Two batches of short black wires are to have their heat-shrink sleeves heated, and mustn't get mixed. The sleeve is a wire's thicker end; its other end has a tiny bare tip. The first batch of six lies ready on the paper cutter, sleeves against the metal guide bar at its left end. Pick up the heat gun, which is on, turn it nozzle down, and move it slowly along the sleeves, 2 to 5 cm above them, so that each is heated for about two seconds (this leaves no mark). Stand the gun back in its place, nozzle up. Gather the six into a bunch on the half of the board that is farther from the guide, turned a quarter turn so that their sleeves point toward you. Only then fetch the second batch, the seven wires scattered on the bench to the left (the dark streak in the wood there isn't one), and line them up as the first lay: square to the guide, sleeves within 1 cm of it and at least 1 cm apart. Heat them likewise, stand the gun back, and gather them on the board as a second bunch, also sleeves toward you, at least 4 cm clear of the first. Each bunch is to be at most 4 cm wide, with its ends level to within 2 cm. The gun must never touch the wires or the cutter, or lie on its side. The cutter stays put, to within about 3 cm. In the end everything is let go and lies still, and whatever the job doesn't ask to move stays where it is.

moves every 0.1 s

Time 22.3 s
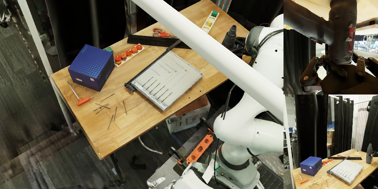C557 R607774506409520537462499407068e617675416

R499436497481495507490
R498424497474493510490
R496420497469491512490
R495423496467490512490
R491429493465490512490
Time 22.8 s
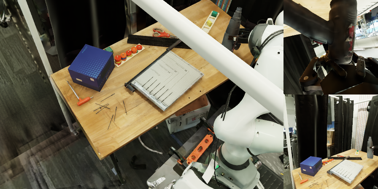C557 R606750504404519522472459413068e616668410

R488433491464490511490
R484437486463490510490
R480439483463490509490
R474443478462489508490
R467447475462489508490
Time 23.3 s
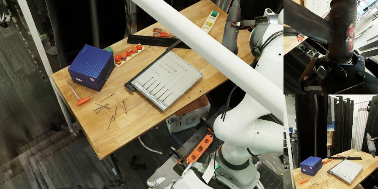C557 R600730497401512503488419443068e615664407

R460455470462489507490
R456461467462490506490
R453470462461490505490
R451474459461491505490
R450479457460491504490
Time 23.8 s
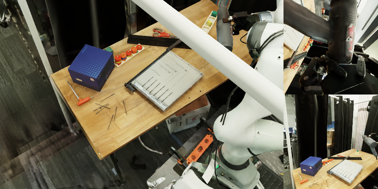C557 R586722487401505488497401484068e610660403

R450481456460492503490
R450484455460492502490
R451486455460492501490
R451489455460492500490
R452491455460492500490
